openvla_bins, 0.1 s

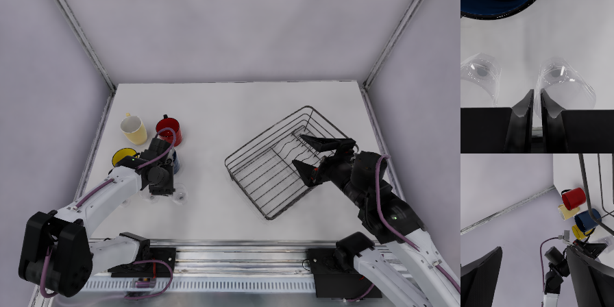R 187 -9 666, -39 -58 71, -12 80 59, 75. L -202 128 853, 8 22 97, 100 -5 -7, 6. Camera 858, -3 -50 -86

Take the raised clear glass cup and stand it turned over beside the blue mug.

128 128 128 128 128 128 223 128 127 128 129 128 128 0
